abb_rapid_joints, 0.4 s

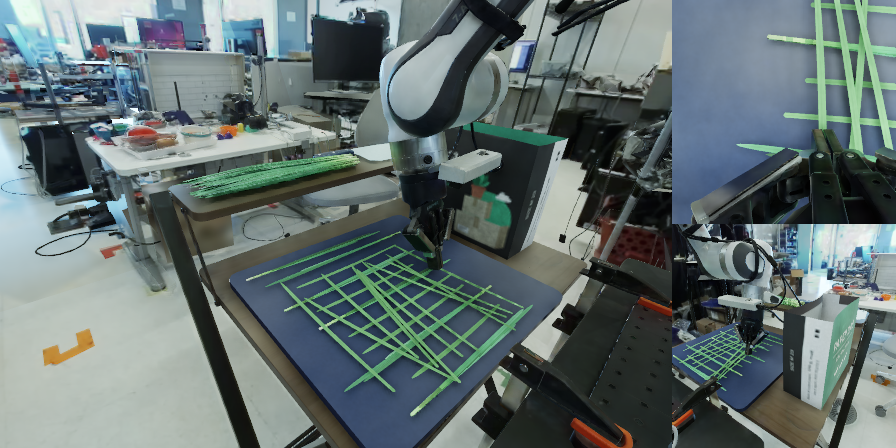R joints -2 48 2 -99 -6 128 -4, 556 -14 40, -35 -5 -94, -15 99 0, 5. Camera 290 437 361, 68 -57 -46, -62 -78 4
MoveAbsJ [-2.2,48.2,1.6,-99.5,-6.4,128.3,-4.3], vmax, fine, tool0;
g_MoveTo 5.2;

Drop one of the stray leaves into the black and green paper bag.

MoveAbsJ [-2.9,29.7,1.1,-111.9,-6.5,128.1,-3.1], vmax, fine, tool0;
g_MoveTo 0.2;
